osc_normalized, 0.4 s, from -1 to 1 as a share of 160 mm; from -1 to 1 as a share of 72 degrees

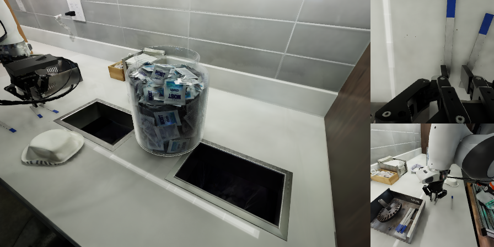R 405 250 21, -1 1 -100, -99 -13 1, 24. Camera 224 -541 395, 66 43 -61, 56 -83 3

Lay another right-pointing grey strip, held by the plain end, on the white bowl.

[0.002, 0.002, -0.003, 0.000, 0.000, 0.000, 0.46]
